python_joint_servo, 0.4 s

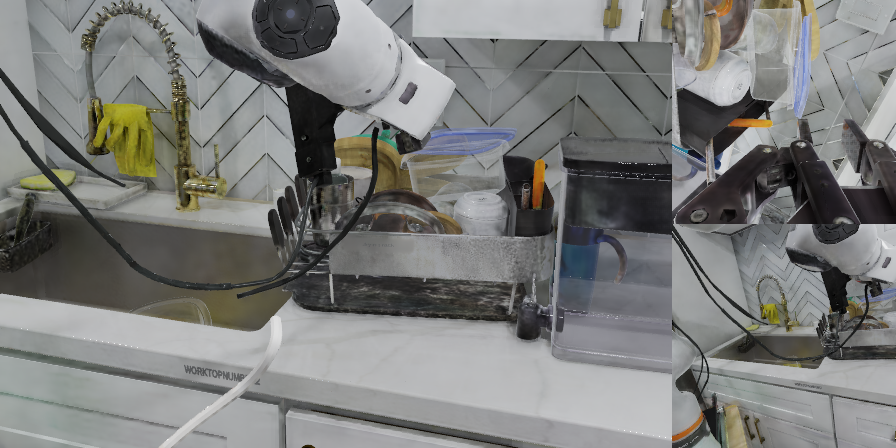R joints -24 -8 3 -124 87 133 -38, 647 -94 296, 80 48 -36, 12 46 88, 28. Camera 76 -760 442, 53 79 -32, 83 -56 0
arm.servo_j([-0.416, -0.140, 0.059, -2.165, 1.525, 2.321, -0.669])
arm.gripper.move(0.028)

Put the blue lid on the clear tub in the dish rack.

arm.servo_j([-0.424, -0.158, 0.053, -2.182, 1.505, 2.292, -0.644])
